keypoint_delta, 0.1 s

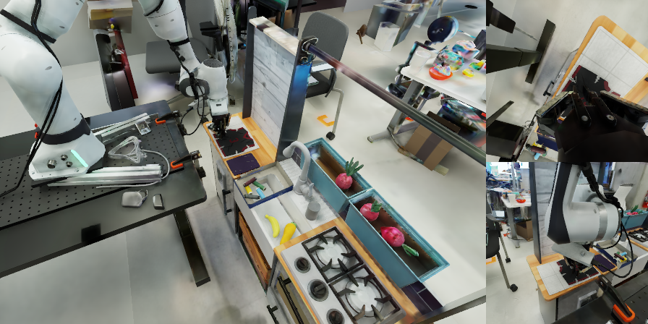R -101 777 885, 3 100 0, 58 -1 82, 17. Camera 811, 0 74 68, 100 0 0

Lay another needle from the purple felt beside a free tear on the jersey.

R515468449501500501485501499
